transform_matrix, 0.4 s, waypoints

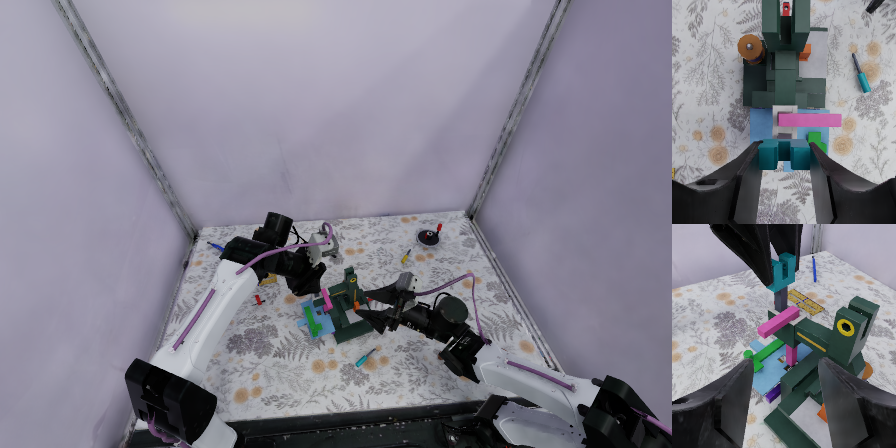R 256 -35 236, 49 87 9, 87 -49 1, 50. L 318 80 247, 19 -68 -70, -96 -28 1, 34. Camera -95 53 879, 70 -5 -72, -9 -100 -2
right matrix: -0.048 0.871 0.490 0.256 -0.071 -0.492 0.868 -0.035 0.996 0.007 0.085 0.236; gripper: 0.050
left matrix: 0.199 -0.961 0.194 0.318 -0.675 -0.278 -0.684 0.080 0.711 0.005 -0.704 0.247; gripper: 0.034

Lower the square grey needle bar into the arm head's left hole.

right matrix: -0.050 0.872 0.486 0.256 -0.070 -0.489 0.870 -0.035 0.996 0.010 0.086 0.237; gripper: 0.051
left matrix: 0.202 -0.960 0.193 0.318 -0.683 -0.279 -0.675 0.080 0.702 0.005 -0.712 0.233; gripper: 0.032
